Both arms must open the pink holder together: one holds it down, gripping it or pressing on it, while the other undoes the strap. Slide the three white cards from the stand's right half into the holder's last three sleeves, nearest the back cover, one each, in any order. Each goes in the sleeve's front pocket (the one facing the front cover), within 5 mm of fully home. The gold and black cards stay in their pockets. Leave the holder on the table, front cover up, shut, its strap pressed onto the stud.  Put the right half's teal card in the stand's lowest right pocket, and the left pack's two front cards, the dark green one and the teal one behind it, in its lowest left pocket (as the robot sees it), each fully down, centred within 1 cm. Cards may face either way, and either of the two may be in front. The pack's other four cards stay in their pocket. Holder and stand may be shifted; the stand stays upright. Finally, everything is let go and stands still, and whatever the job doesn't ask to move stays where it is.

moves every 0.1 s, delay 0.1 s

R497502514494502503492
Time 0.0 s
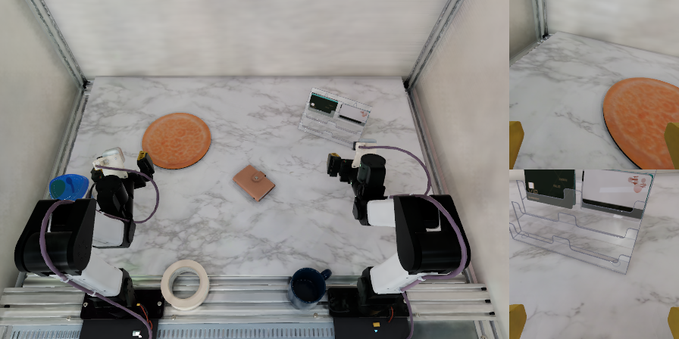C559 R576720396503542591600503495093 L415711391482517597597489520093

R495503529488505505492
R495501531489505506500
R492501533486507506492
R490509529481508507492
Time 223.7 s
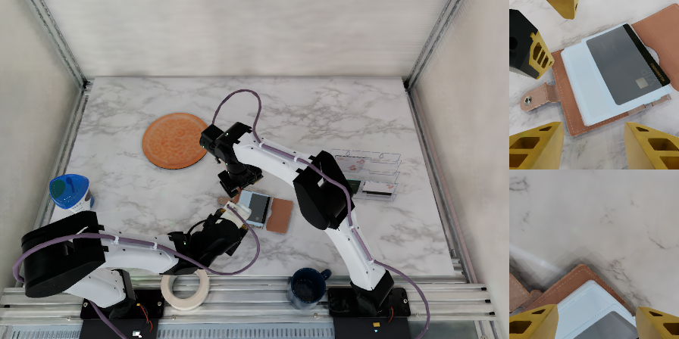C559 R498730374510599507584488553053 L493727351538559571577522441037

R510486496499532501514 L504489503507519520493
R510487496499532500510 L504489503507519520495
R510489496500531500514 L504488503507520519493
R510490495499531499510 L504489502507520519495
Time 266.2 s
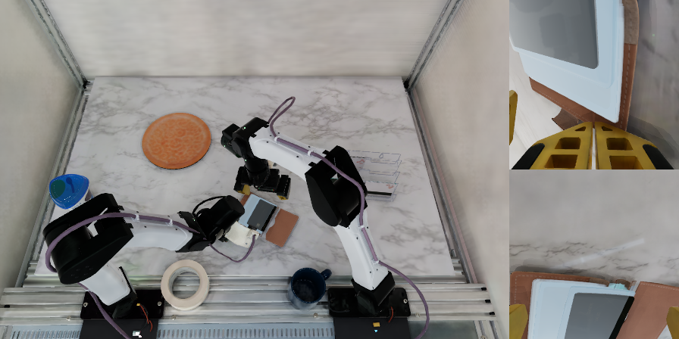C559 R513730368518598490595480475091 L492736359529576559455565439000

R500502500 L494510496497500503500
R500502500 L494511496497501503500
R501502500 L494510496496501503500
R501502499 L494510496497501503500
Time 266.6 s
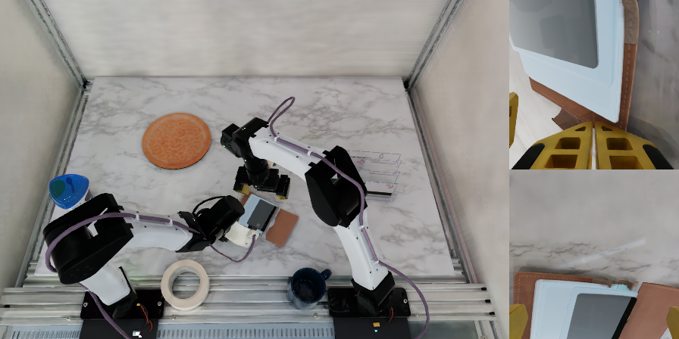C559 R512730368517598491595481475091 L492736359529576559455565439000

R501502499 L494511496496500503500
R501502499 L494510496496500503500
R501504499499500499500 L494510496497500503500
R501507499498500498500 L494511496496501503500
R501509499498500498500 L494511496496501503500
R501512499497500497500 L494511496497501503500
R502514499497500497500 L494510496497500503500
R502517499496500497500 L494511496496500503500
R502517499496500497500 L494511496496500503500
R502516499496500497500 L494511496497501503500
R501515499497500497500 L494510496497500503500
R501513499497500497500 L494510496496501503500
R501513500497500497500 L494511496496501504500
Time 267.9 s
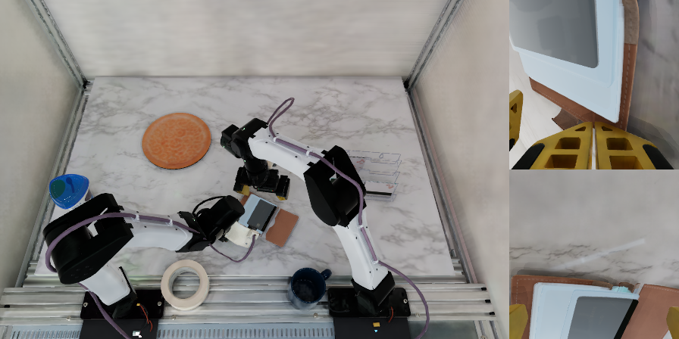C559 R512731368518598490595480475091 L492736359529576559455565439000

R501513499497500497500 L494511496496500503500
R502511499497500498500 L494510496496500503500
R502506499 L494511496497501503500
L494510496497501503500
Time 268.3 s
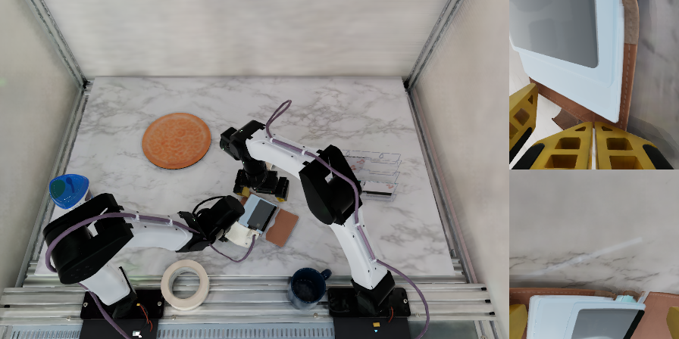C559 R512734368520597488594478476091 L492736359529576559455565439000

L494510496496501503500
L494511496496500503500
R501500500500500499482 L494511496496500503500
R501500500500500499482 L494510496496500503500
R504500499499500498491 L494510496497501503500
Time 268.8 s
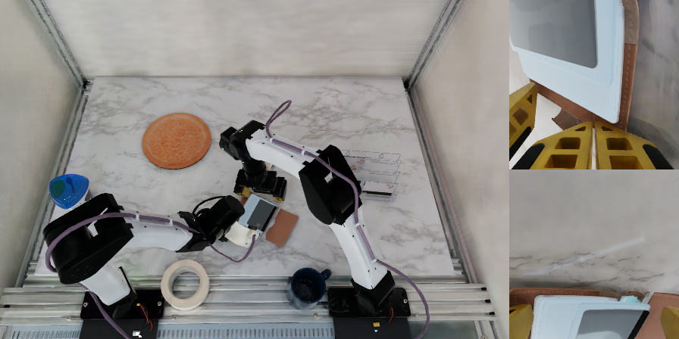C559 R511734369518598488595480475079 L492736359529576559455565439000

R507501497499499497500 L494511496496501503500
R506500498 L494511496496500503500
R506500498 L494511496496500503500
R506500499 L494510496497501503500
R506500499 L494510496496501503500
R505500498 L494510496496501503500
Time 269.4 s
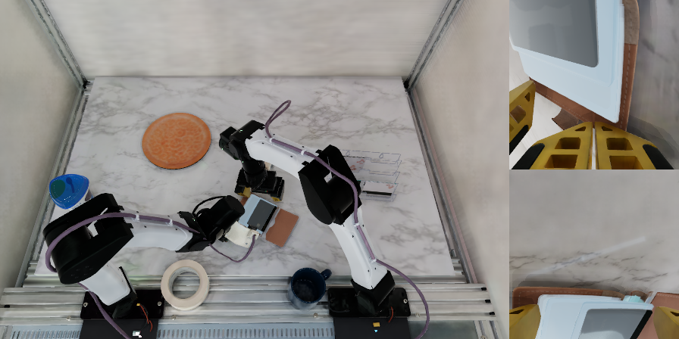C559 R511734368518598488595480475074 L492736359529576559455565439000

R505500498 L494511496496500503500
R504500498 L494511496496500503500
R504500498 L494511496496500503500
R504500498 L494511496496501503500
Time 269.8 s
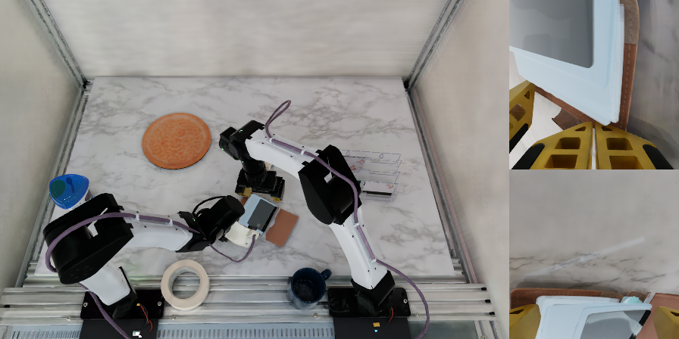C559 R511734369518598488595479476074 L492736359529576559455565439000

R504500498 L494511496496501503500
R505498496 L494511496497501503500
R507496495 L494510496496500503500
R509494494 L494510496496500503500
R511492493 L494510496496500503500
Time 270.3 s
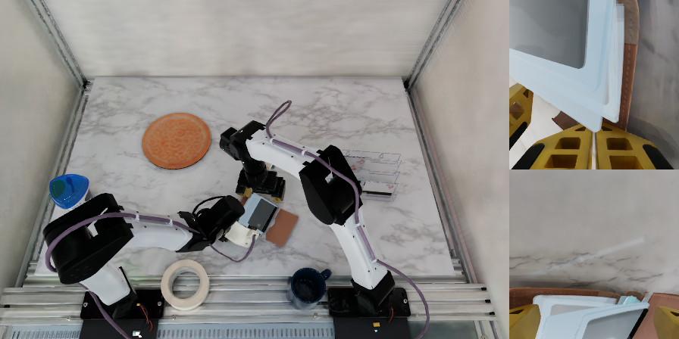C559 R512734368519598489595479476074 L492736359529576559455565439000

R509489493499500500505 L494511496496501503500
R509486494500500501505 L494511496496501503500
R508484495500500502506 L494511496496501504500
R507482496501501504500 L494510496496500503500
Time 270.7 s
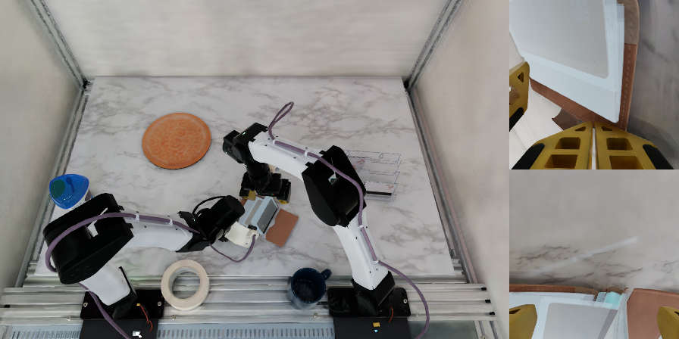C559 R516733366522597488594475477080 L492736359529576559455565439000

R509479495500500504505 L494510496496500503500
R511478494500500503500 L494510496496500503500
R510482495 L494510496496501503500
R507486496 L494510496497501503500
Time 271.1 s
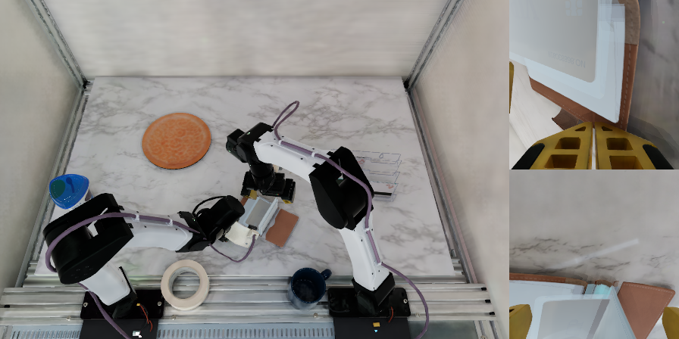C559 R517730365520597490595478476086 L492736359529576559455565439000

R506490497 L494511496496501504500
R505491497 L494511496496500503500
R505491497 L494510496496500503500
R505491497 L494510496496500503500
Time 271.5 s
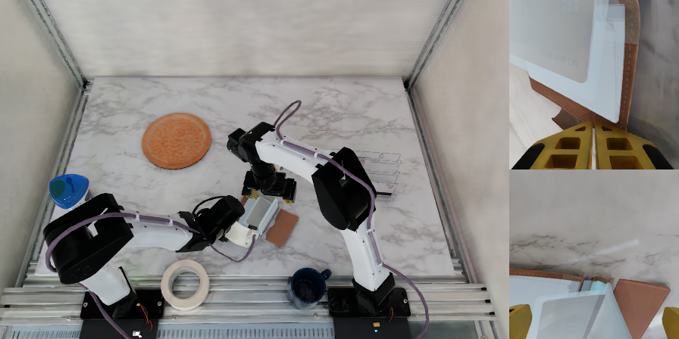C559 R518730365520598491595478477086 L492736359529576559455565439000

R505491497 L494511496496501503500
R504493497 L494511496496501503500
R502496498 L494510496497501503500
L494510496496500503500
